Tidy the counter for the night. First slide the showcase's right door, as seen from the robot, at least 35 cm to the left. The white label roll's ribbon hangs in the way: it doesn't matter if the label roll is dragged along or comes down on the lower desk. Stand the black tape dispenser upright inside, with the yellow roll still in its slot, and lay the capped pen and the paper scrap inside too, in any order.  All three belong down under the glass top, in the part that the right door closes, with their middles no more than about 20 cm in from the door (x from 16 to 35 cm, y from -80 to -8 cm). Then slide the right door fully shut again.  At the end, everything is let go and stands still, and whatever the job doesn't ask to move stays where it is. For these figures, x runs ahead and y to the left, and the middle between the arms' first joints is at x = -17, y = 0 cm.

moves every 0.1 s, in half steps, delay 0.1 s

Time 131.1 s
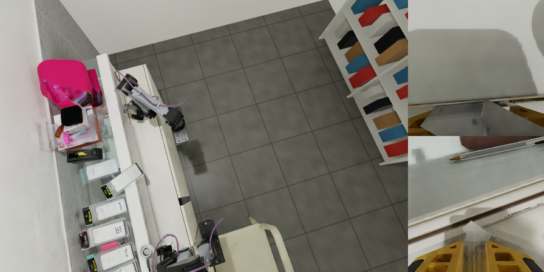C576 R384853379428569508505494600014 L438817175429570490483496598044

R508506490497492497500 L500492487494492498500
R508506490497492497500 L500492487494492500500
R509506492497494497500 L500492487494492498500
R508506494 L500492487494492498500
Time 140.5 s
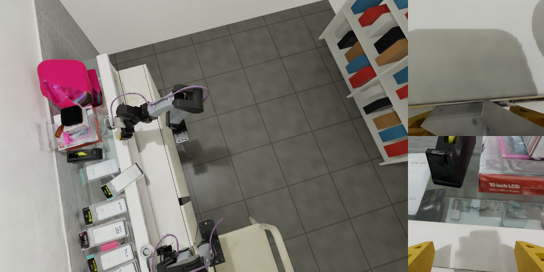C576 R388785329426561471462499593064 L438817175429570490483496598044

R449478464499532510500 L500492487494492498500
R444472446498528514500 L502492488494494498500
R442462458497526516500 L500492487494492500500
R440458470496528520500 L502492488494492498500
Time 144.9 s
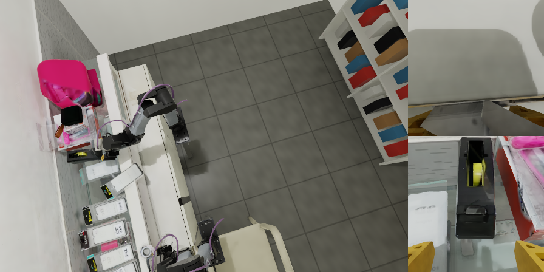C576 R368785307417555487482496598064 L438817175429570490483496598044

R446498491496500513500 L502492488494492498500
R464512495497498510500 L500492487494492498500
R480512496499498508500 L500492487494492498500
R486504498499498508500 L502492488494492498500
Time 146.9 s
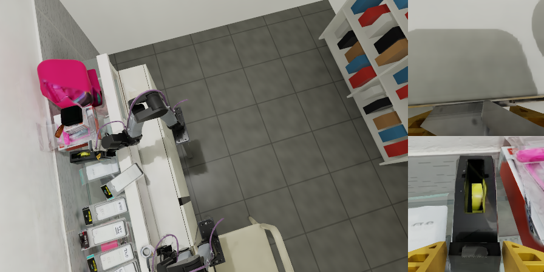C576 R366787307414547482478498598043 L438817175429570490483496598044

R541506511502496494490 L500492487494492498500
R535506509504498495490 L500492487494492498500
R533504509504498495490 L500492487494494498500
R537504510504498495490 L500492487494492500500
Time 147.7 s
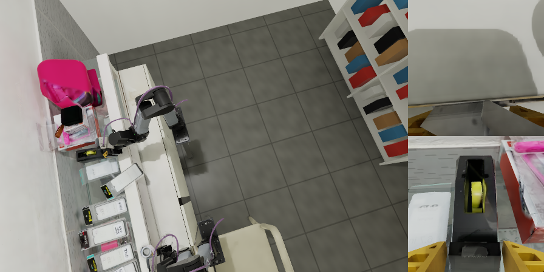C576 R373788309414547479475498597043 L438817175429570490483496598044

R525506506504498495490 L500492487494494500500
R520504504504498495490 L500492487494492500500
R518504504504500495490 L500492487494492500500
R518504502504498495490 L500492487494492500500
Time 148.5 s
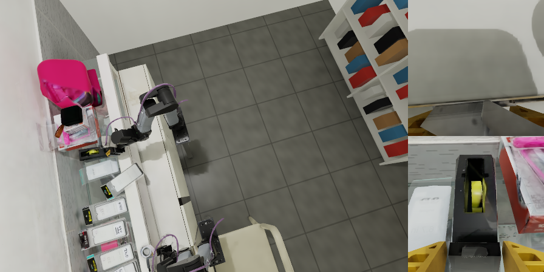C576 R376788311415549479474497597047 L438817175429570490483496598044

R503504497501500498532 L500492487494492500500
R499496497 L500492487494492500500
R494492498 L500492487494492498500
R494492498 L500492487494492498500
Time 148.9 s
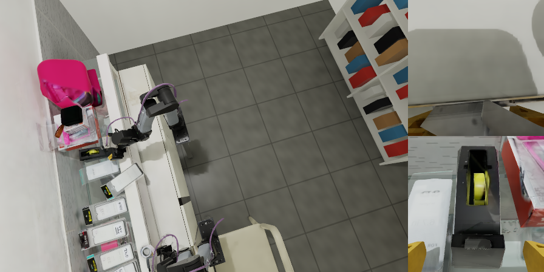C576 R377789310417551479473497596079 L438817175429570490483496598044

R494492498 L500492487494492500500
R494492498 L500492487494492500500
R494492498 L500492487494492498500
R494492498 L500492487494492500500
R494492498 L500492487494492498500
R496492499 L502492488494492498500
R496494499 L502492488494494498500
R497496501 L500492487494492498500
L500492487494492500500
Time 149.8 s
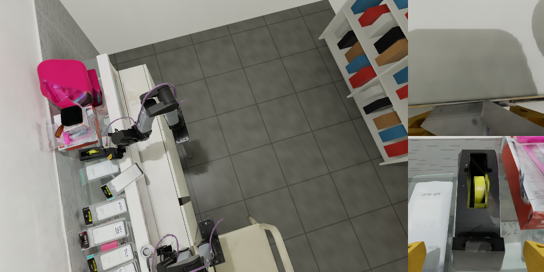C576 R376788310416550478473497596079 L438817175429570490483496598044

L502492488494494498500
L500492487494492500500
R482510498498500508500 L500492487494492500500
R464520495496500518500 L500492487494494500500
R450532492494500523500 L502492488494492498500
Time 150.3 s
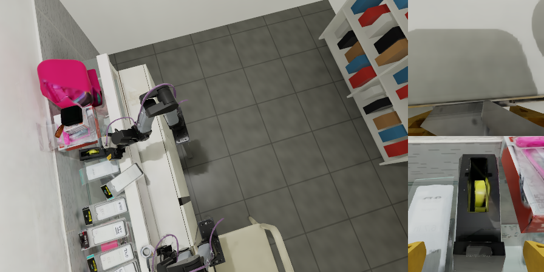C576 R374789309414547478474498596079 L438817175429570490483496598044

R444530490493500527500 L500492487494494498500
R449510494493500527500 L500492487494494500500
R454496493494500525500 L500492487494492500500
R462484494495498522500 L500492487494492498500
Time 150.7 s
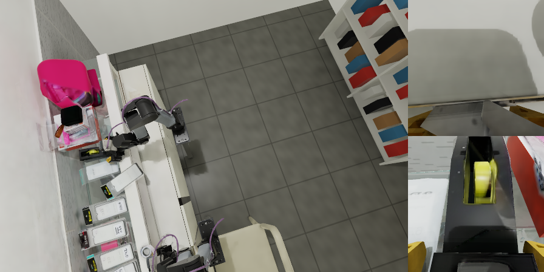C576 R369798308412541477474498597079 L438817175429570490483496598044

R472490497498498514500 L500492487494492500500
R480496502499498508500 L500492487494494500500
R487502502 L500492487494492500500
R491506503 L500492487494492498500
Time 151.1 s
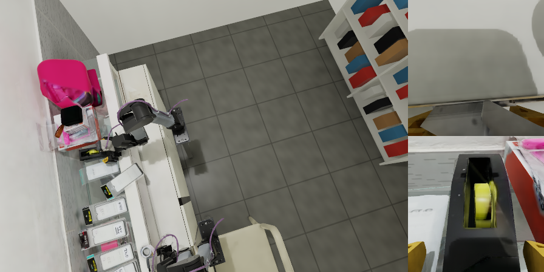C576 R367795307409535477475498597079 L438817175429570490483496598044

R492510504 L502492488494494498500
R492512504504498499460 L500492487494492500500
R492514504505498497460 L502492488494492498500
R496512501503498497460 L502492488494492498500
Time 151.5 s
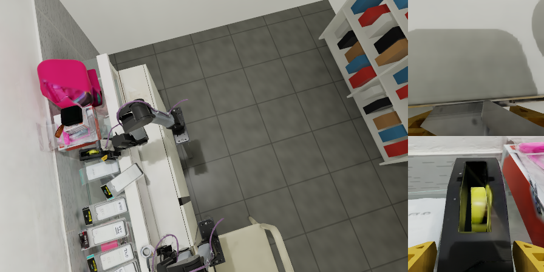C576 R366795308409534477475498597057 L438817175429570490483496598044

R497510497503498497460 L500492487494492498500
R496510499503498497460 L500492487494492498500
R497510497503498497460 L500492487494494500500
R494492498501498503490 L502492488494492498500
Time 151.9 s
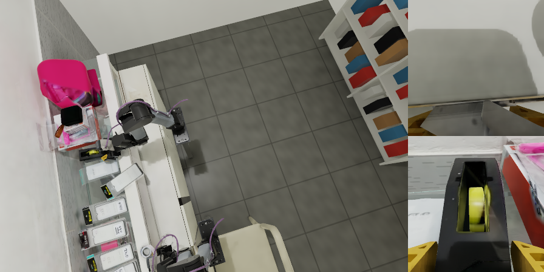C576 R366795308409534477475498597057 L438817175429570490483496598044

R490474497499498508490 L502492488494492498500
R492440498499498508490 L500492487494492500500
R493408496499498508490 L500492487494492500500
R499366496499490508490 L500492487494494500500
R502332494496484513490 L500492487494492500500
R492344491491486520490 L500492487494492500500
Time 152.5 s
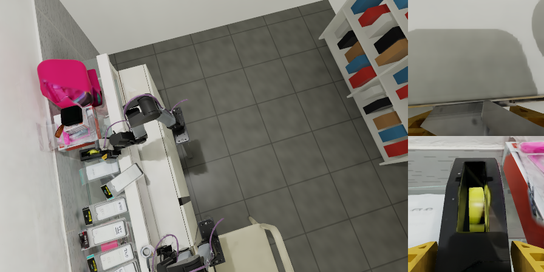C576 R369789309413542475471496595057 L438817175429570490483496598044

R483372486489490526490 L500492487494494500500
R480408485490494524490 L500492487494492498500
R483426488491496522490 L502492488494492498500
R480416489489500526490 L500492487494492500500
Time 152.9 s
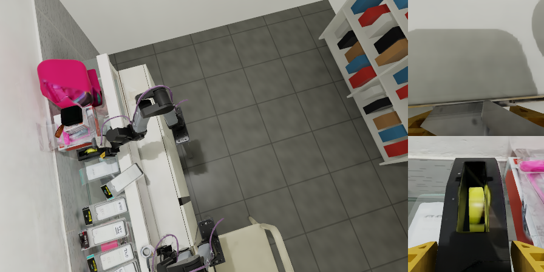C576 R370785308415545472467496594057 L438817175429570490483496598044

R474404489488500532490 L502492488494492498500
R474402489485500533490 L500492487494492500500
R474408489486500531490 L500492487494494498500
R480424491489502528490 L500492487494492500500
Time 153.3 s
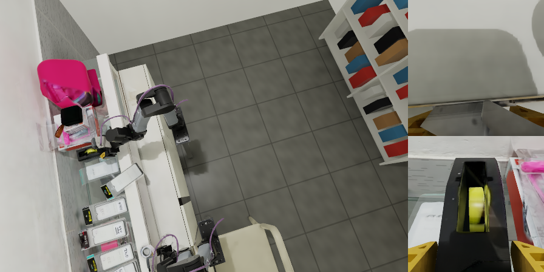C576 R368780308413541471467496594057 L438817175429570490483496598044

R485446495491502520490 L500492487494492500500
R490468497494500513490 L500492487494492498500
R496482499496500507490 L500492487494492498500
R496488499498500506490 L500492487494494500500
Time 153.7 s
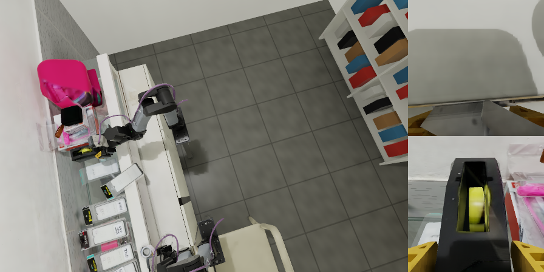C576 R367775307411533470467497594058 L438817175429570490483496598044

R498492499 L500492487494492500500
R500496500 L500492487494492500500
L502492488494492500500
L500492487494494500500
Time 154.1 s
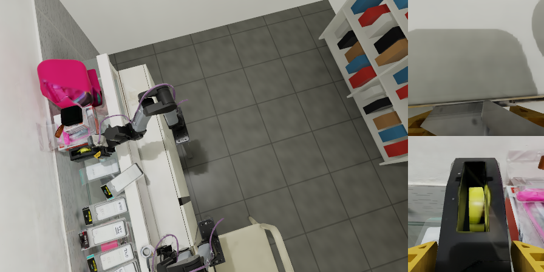C576 R366773307410531470467497594058 L438817175429570490483496598044

R502504501 L500492487494492498500
R502504501 L500492487494492498500
R520498521501490498490 L502492488494492498500
R541494543501480498490 L500492487494492500500
R560492562501472498490 L500492487494492500500
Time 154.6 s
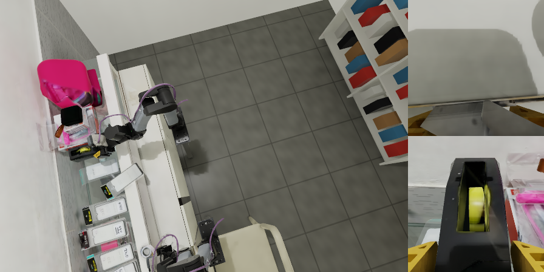C576 R367770310410528467465497594058 L438817175429570490483496598044

R560514547502474492490 L500492487494492498500
R565540534506470483490 L500492487494492500500
R570560531507466477490 L500492487494492500500
R581568541506464475490 L500492487494492500500
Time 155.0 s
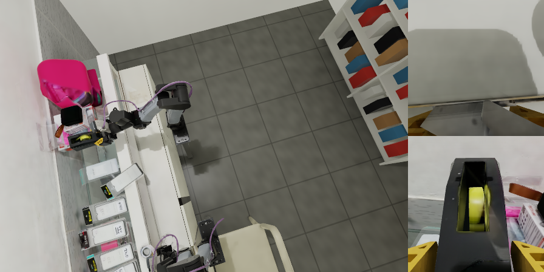C576 R373762321410521461459495591058 L438817175429570490483496598044

R569564533504472474490 L500492487494492500500
R564564529502478475490 L500492487494492500500
R564568529500480475490 L500492487494492500500
R568576543498482474490 L500492487494494500500
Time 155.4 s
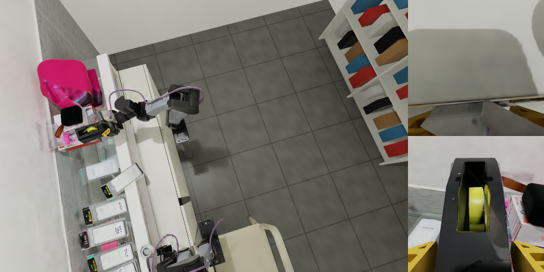C576 R379762332412521457455491589058 L438817175429570490483496598044

R557576538496488473490 L500492487494494500500
R555578533494490473490 L500492487494492500500
R557578533492490474490 L500492487494492498500
R560580543490492474490 L500492487494492500500
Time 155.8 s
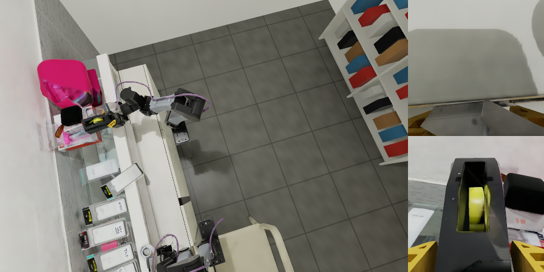C576 R384764344411523461458489590058 L438817175429570490483496598044

R551576531487494475490 L500492487494494500500
R548576526485494474490 L502492488494492498500
R548578526481494475490 L502492488494492498500
R550582540479496474490 L500492487494494500500
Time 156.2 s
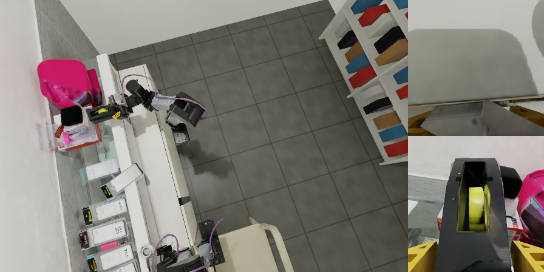C576 R387765356408522468465485592058 L438817175429570490483496598044

R544584527477496474490 L500492487494492500500
R541584524473494472490 L500492487494492500500
R538576525472494476490 L500492487494492500500
R538574538471498478490 L500492487494492500500
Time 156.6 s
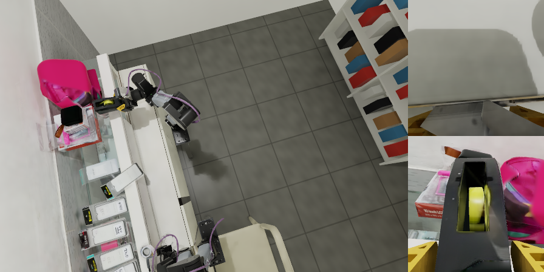C576 R391770368406525476472485595058 L438817175429570490483496598044

R529558526472498482490 L500492487494492500500
R526550523471494486490 L500492487494492500500
R526550523470492488490 L502492488494492498500
R530554537468494489490 L500492487494492500500
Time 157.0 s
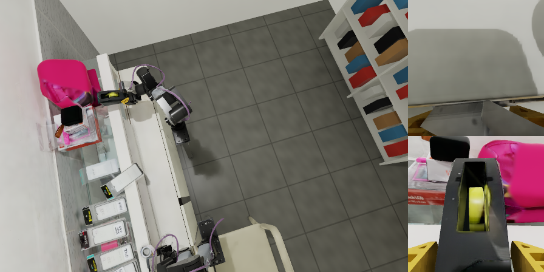C576 R394774380405528485480484597058 L438817175429570490483496598044

R527552519468494489490 L502492488494494498500
R529552514465492491490 L500492487494492500500
R530552512463490492490 L500492487494492500500
R534556526460490493490 L500492487494492498500
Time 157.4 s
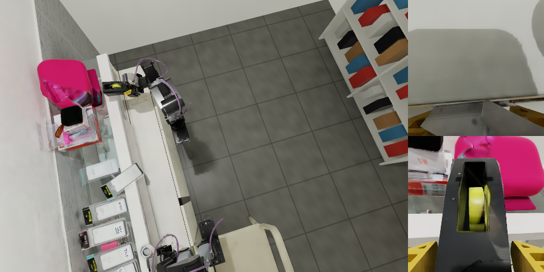C576 R397776393404529492486481597058 L438817175429570490483496598044

R529554509458490495490 L500492487494492500500
R528556503455488496490 L500492487494492500500
R528558499454486500490 L500492487494492500500
R530560512451488501490 L500492487494494500500
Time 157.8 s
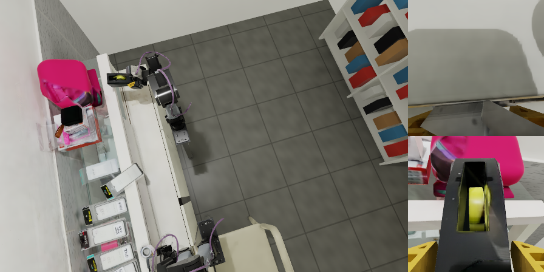C576 R400779405405530498491478597058 L438817175429570490483496598044

R526554498451490501490 L500492487494492500500
R520564485451488503490 L500492487494492500500
R511576478450486505490 L500492487494492500500
R510592489448488506490 L500492487494492500500
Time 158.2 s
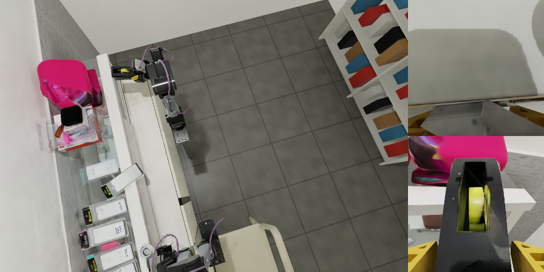C576 R402784416405532501493478597058 L438817175429570490483496598044

R511578478449488507490 L500492487494492498500
R504578474455488509490 L500492487494492500500
R495580469458488512490 L500492487494492500500
R490598472456488511490 L500492487494492500500
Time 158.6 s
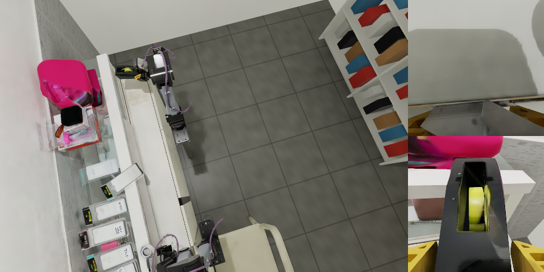C576 R402794423405532503495479598058 L438817175429570490483496598044

R495588458453486510490 L500492487494492500500
R492586460453486508490 L500492487494492500500
R491586463455488509490 L500492487494492500500
R488600467455488509490 L500492487494492500500
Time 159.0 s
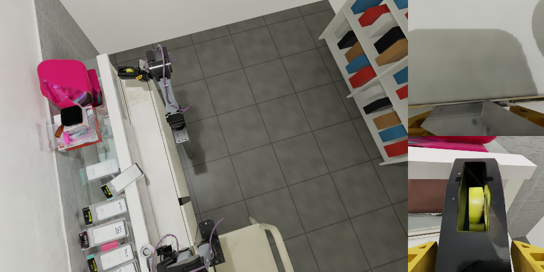C576 R401805429405531504496478597058 L438817175429570490483496598044

R494594454451488507490 L500492487494492498500
R491598449449488507490 L500492487494492500500
R488598452452490505490 L500492487494492500500
R482610458452490505490 L500492487494492500500
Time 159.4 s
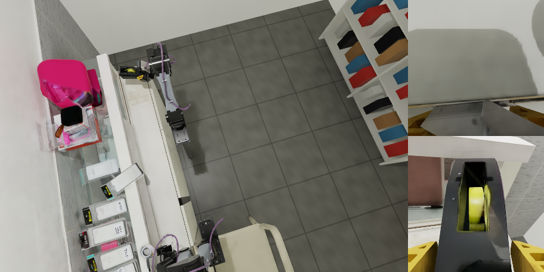C576 R399815434405530505498478597058 L438817175429570490483496598044

R486598447450488505490 L500492487494492500500
R465590438451488503490 L500492487494492500500
R445580436451488501490 L500492487494492500500
R430582437454488500490 L500492487494494500500
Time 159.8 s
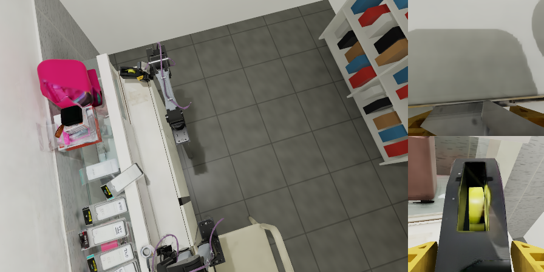C576 R394823437404527505499479598058 L438817175429570490483496598044

R445578436453490497490 L500492487494492500500
R458576436453492495490 L500492487494492498500
R471574440452496493490 L500492487494492500500
R471574446454496491490 L500492487494492500500
